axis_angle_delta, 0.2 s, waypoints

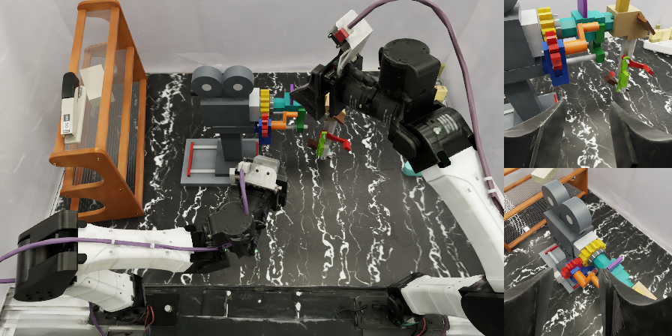R 309 -72 417, 66 73 -18, 75 -67 0, 46. L 234 -13 259, 95 -30 5, -30 -95 0, 41. Camera -172 -4 921, 52 4 -85, 2 -100 -4

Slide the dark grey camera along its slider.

done
